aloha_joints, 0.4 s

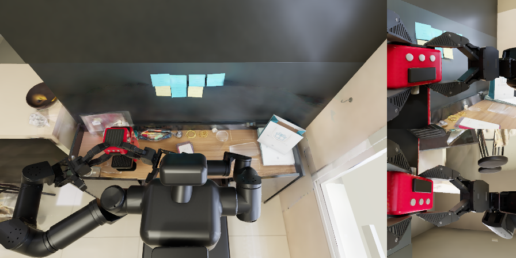R joints -40 -17 82 -121 54 19 19, 272 306 302, 28 96 -2, 1 1 100, 71. L joints 86 56 76 -106 -37 -65 32, 274 353 303, 63 -77 -2, -1 2 -100, 70. Camera -170 -33 1296, 48 -1 -88, 0 -100 1
[1.495, 0.969, 1.321, -1.856, -0.653, -1.129, 0.563, 0.65, -0.706, -0.298, 1.434, -2.113, 0.941, 0.332, 0.337, 0.66]

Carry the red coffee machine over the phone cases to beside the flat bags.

[1.488, 0.968, 1.321, -1.857, -0.648, -1.125, 0.575, 0.27, -0.706, -0.295, 1.428, -2.116, 0.947, 0.334, 0.329, 0.27]
